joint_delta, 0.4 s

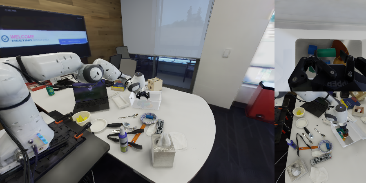R joints -6 88 -11 -43 31 149 128, 822 -154 47, 37 5 -93, 36 -93 9, 74. Camera -55 -627 654, 75 47 -46, 52 -85 -2

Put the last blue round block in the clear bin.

R519330500302514519467501
